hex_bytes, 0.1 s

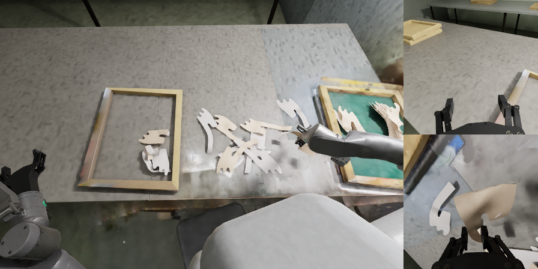R 414 697 342, 26 86 44, -57 51 -65, 21. L -493 494 165, -62 25 75, 77 0 64, 72. Camera 791, 0 89 45, 100 0 0

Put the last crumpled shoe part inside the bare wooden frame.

74084079E7897AA8F2FFF800800800800800800000
